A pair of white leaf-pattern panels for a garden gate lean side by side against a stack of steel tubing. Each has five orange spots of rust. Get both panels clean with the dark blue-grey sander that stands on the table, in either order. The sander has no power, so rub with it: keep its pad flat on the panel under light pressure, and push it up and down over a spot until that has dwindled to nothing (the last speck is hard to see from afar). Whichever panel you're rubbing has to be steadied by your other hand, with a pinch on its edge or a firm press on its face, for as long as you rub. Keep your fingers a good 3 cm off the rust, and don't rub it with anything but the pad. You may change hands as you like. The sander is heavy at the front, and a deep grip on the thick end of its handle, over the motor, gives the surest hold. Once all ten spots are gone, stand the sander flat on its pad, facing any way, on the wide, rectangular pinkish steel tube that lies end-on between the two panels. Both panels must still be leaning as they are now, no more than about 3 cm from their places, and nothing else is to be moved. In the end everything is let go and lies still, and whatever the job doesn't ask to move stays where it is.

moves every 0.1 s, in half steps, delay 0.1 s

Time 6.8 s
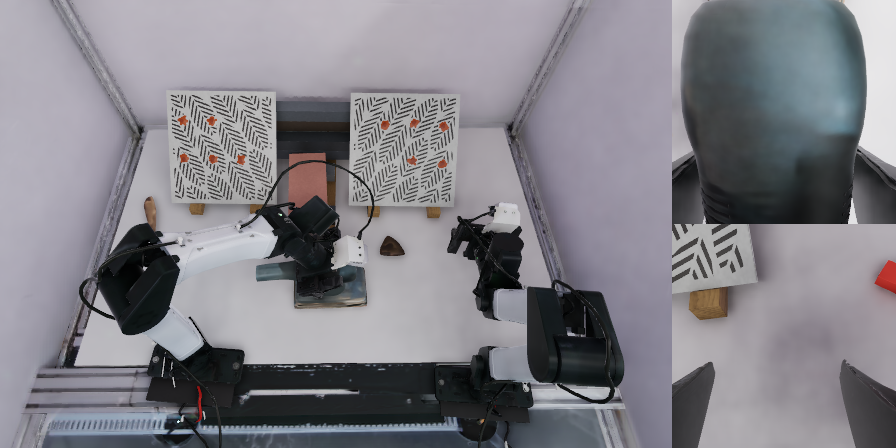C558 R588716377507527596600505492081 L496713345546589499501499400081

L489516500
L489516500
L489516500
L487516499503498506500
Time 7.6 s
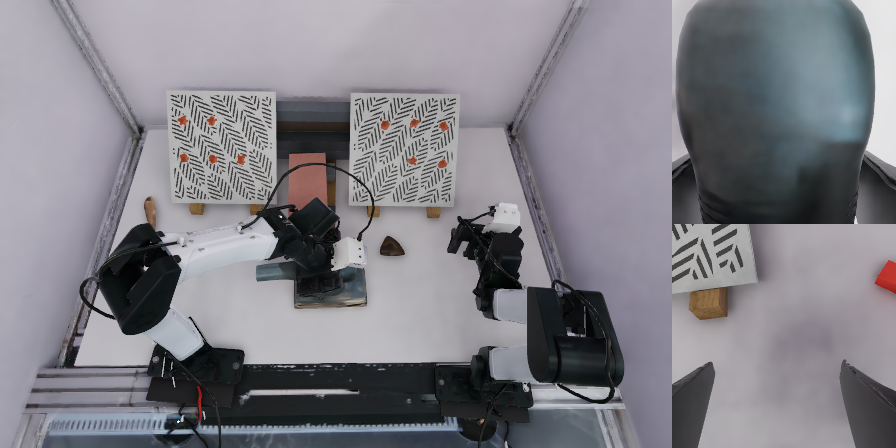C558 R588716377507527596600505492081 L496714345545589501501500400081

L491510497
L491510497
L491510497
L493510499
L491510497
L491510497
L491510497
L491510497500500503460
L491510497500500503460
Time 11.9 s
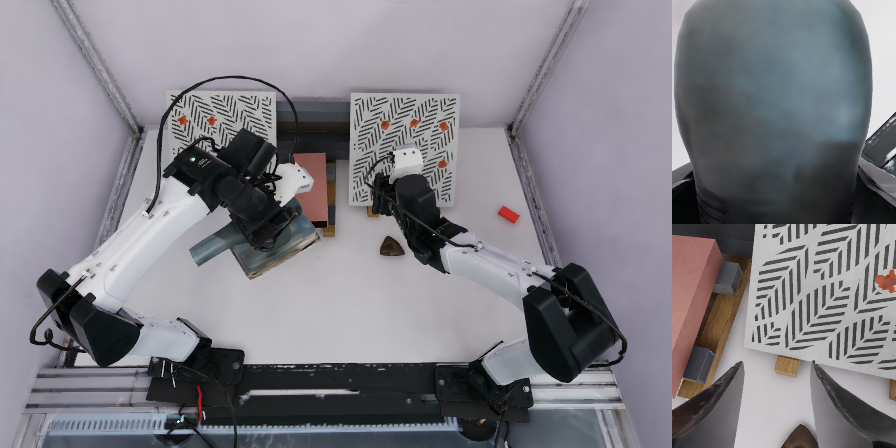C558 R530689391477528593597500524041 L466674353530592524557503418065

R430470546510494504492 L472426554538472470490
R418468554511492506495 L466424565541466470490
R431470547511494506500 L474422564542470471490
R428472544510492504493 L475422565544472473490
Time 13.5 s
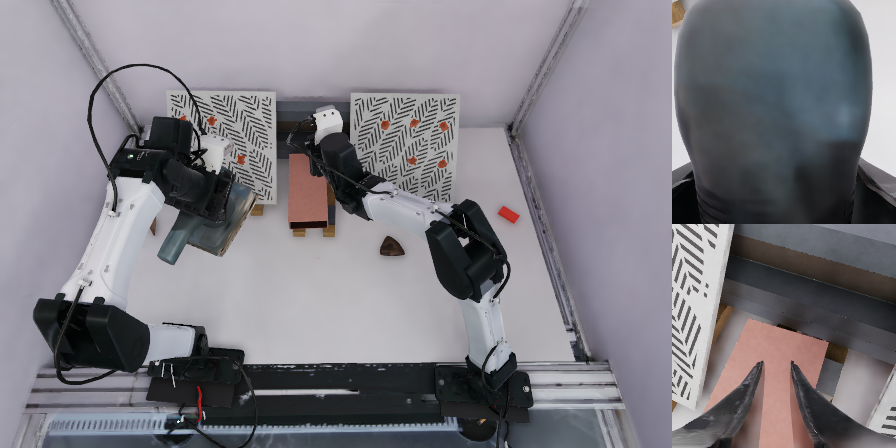C558 R488689419461522589592500540014 L436677368516588544592502462065

R422498530501486496495 L460414589552472490490
R414494539503486497500 L451418595552468490490
R425498527501486496500 L455416594552470490490
R435506520500488494492 L460412592554472491490
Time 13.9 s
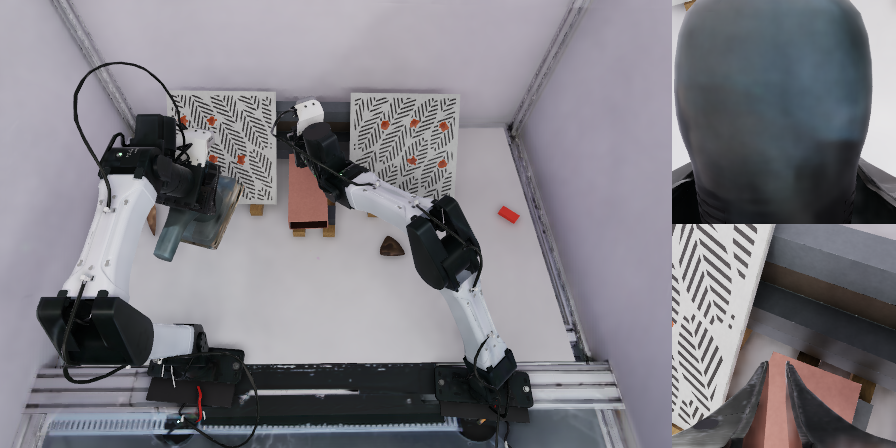C558 R478689426456520588589499545008 L429677372511587547597501474065

R444504514500488494492 L464410588554476494490
R446498514501490496500 L465408584552478495490
R452498512500490497500 L467406582554480497490
R458500506500492497500 L469404579552482498490
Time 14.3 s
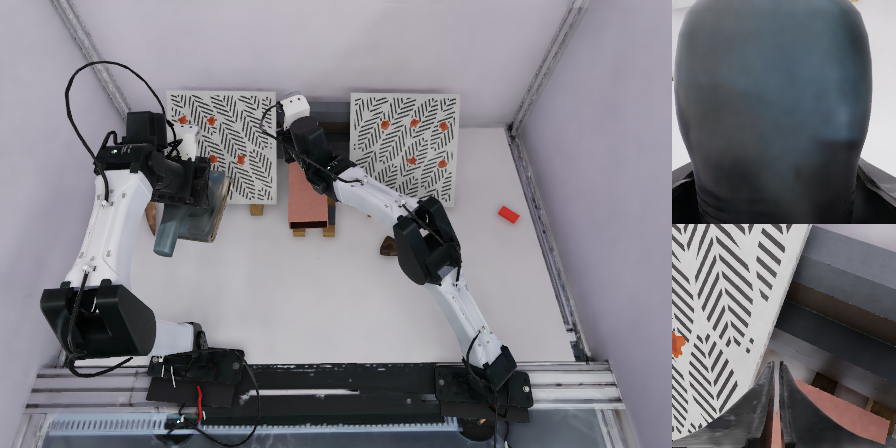C558 R471690430453521586588498548000 L425678375508587549599500484065

R463500503500492497500 L474402578554484500490
R469500500500492497500 L475400577554486500490
R469498500500492497500 L476398575554486500490
R470496499500494497500 L474398575554486500490
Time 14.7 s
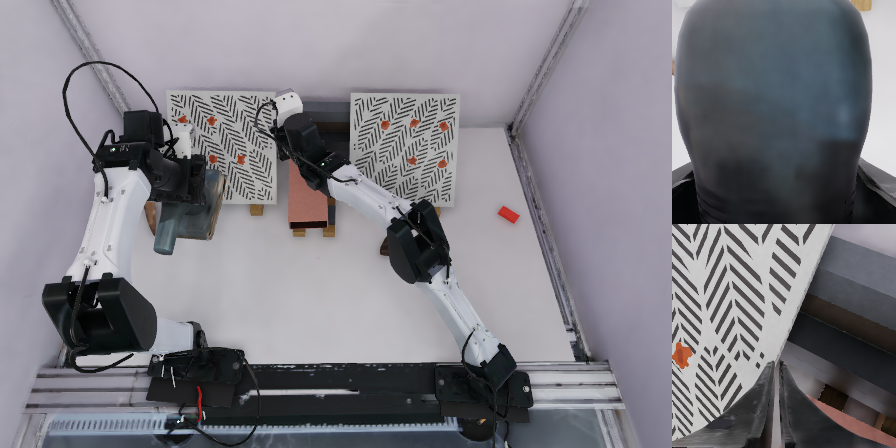C558 R467691432451521585587498550000 L423679377506587550599500489065

R469496500500494497500 L474396575554486500490
R473498496500494497500 L475394574555488501490
R479500493500494497500 L479392572555490501490
R486502489500496497500 L483392571555492501490
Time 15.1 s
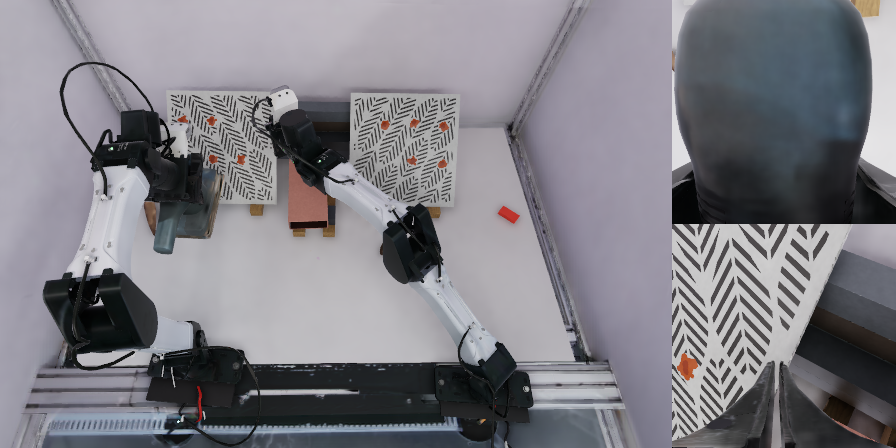C558 R464691434450521584586498551000 L421680377504587550600499492065

R487496490 L485392569555492501490
R486494492 L485392569555492501490
R486494492 L486392568554492502490
R487494493 L486394565554494502490
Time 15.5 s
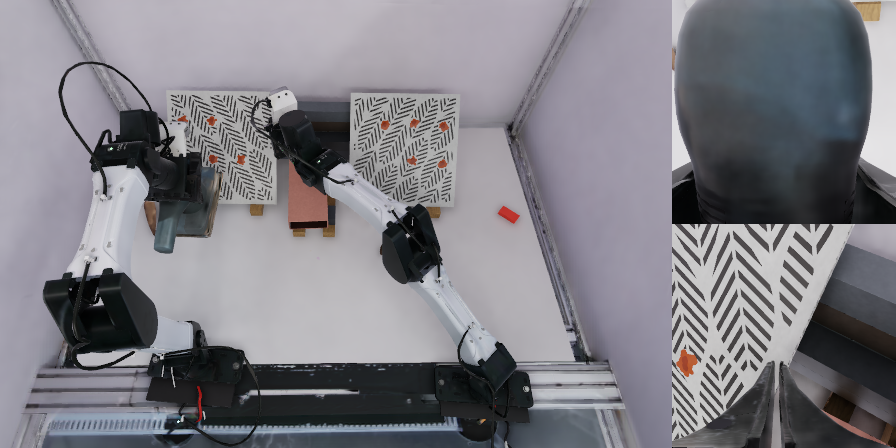C558 R464691434450522584586498552000 L420680378504586551600499494065

R491494494 L490398561550496504490
R496494499 L492404554547498504490
L493420547538500504490
R503496503 L496446538530500504490
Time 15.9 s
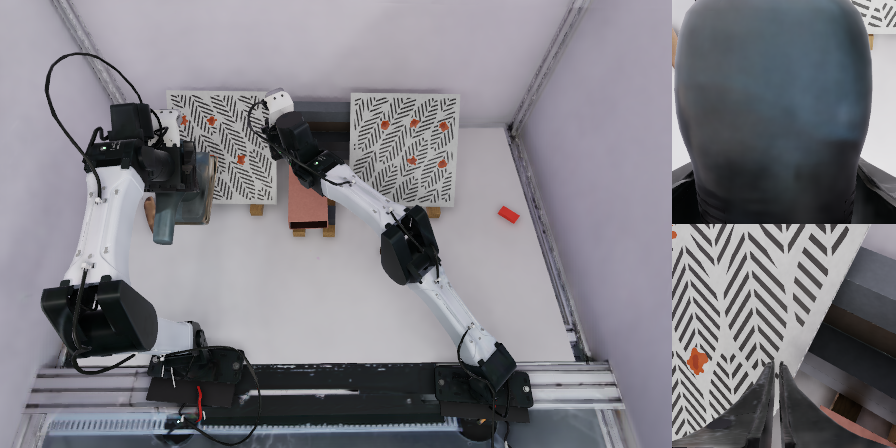C558 R462691432449522583585497553000 L419674381502581559600500496065

R503500503 L497474531518502501490
R503502503 L499494524510502501490
R503502503 L499502518
L499504516
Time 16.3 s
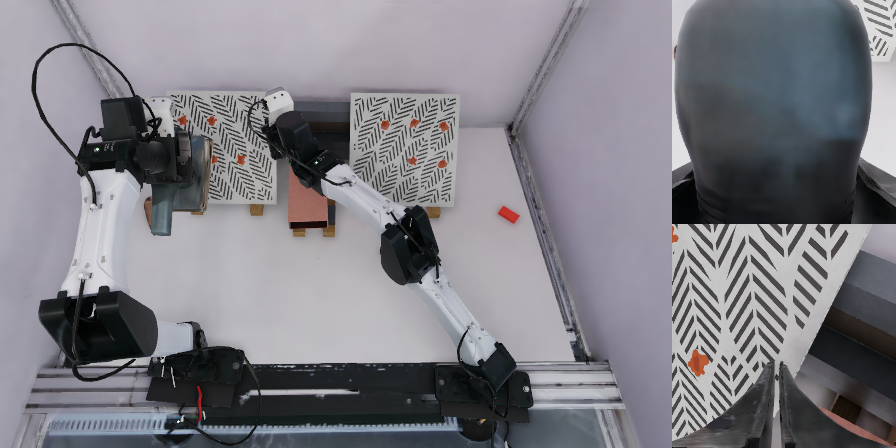C558 R462690432449521583585497553000 L419666384501574568600501497065

L501506513
L501508510
L501510507
L501510507
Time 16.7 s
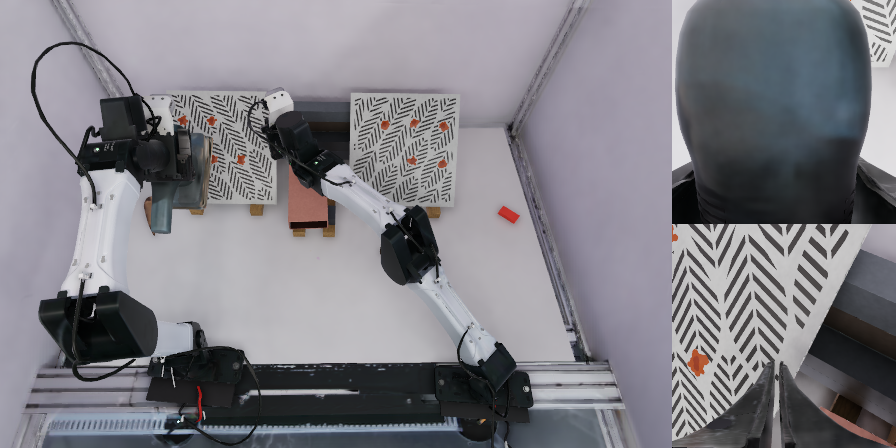C558 R462690432449521583585497553000 L419666385501572569600502497065

L501510507
L500510506
L500506506
L500504503
hold
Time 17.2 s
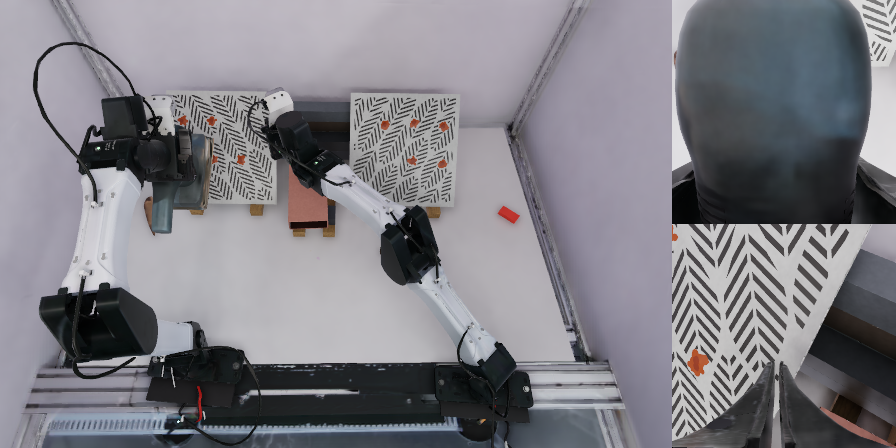C558 R462691432449521583585497553000 L419667386501573568600501497065

hold
hold
hold
L499496504
L499494504
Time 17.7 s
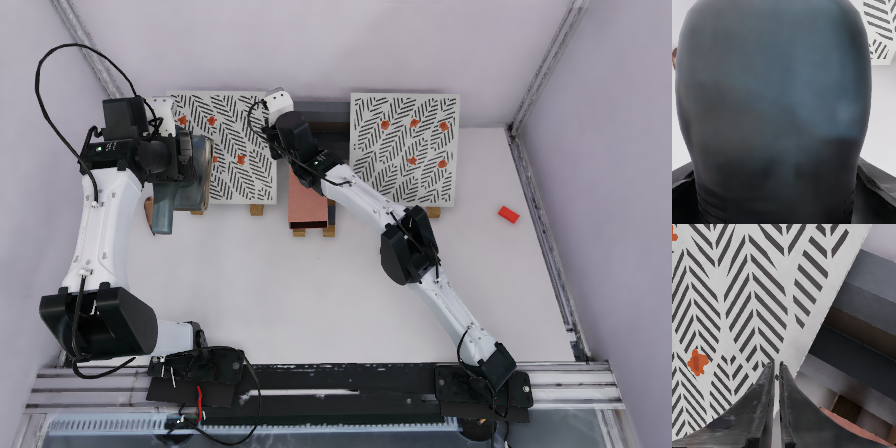C558 R462691432449521583585497553000 L419668385501573568600501496065

L499496504
R494528509 L489500528518500501490
R489556517 L478506551533500501490
R489556517 L478502551533500501490
R493560516 L471488561545500503490
R497546514 L468468575558500504490
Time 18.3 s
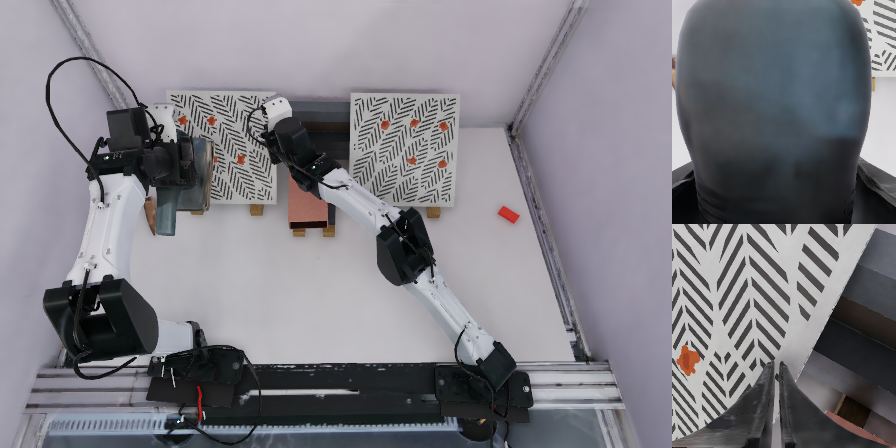C558 R461699434449524583585497553000 L417675389502571571600500497065

R499522513507500504500 L465464595571502505490
R500532511506500503500 L464456602576502505490
R507554507497500497500 L472454610571502505490
R511568503490502490500 L480452620568504505490
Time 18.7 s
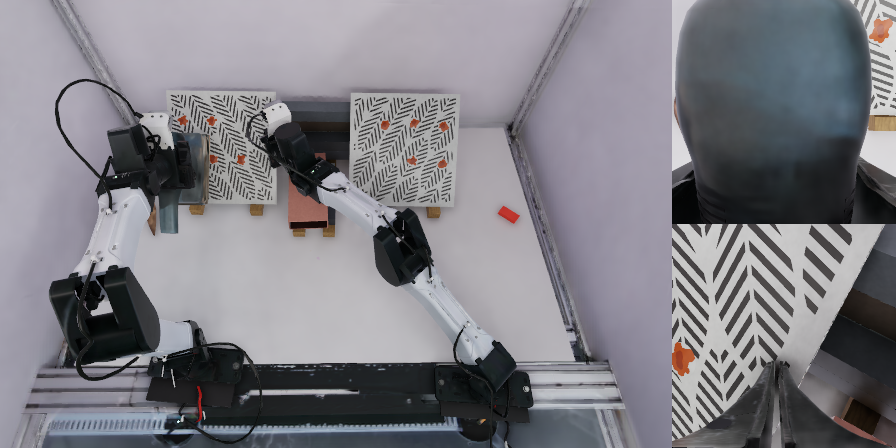C558 R459701434448521583584497554000 L412682397501558582600501498065

R517580500484502485500 L488458626562504505490
R521590498483502483500 L495464608552504504490
R524602498480502480500 L498468588542502503490
R524602498482502482500 L502458569538500501490
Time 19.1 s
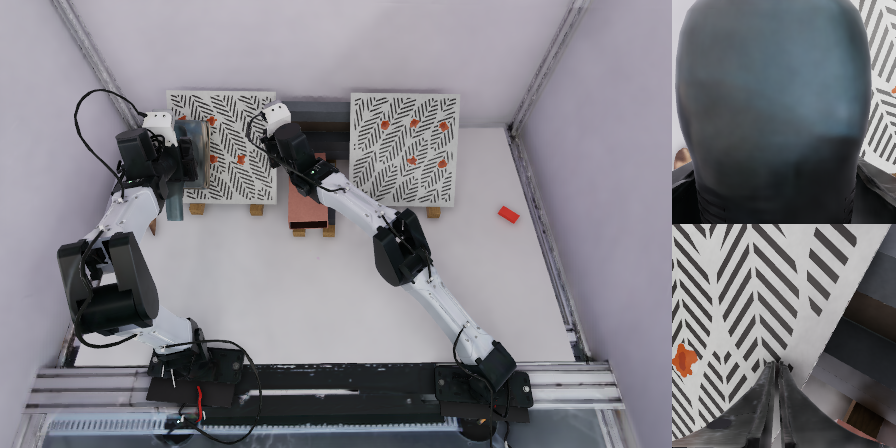C558 R459701434447521582584497554000 L409689410501546589600503497065

R524602498482502482500 L502452561535500501490
R524602498482504482500 L506466540525500500490
R524600498482504482500 L507484527517500497490
R524600498482504482500 L509500517508500497490
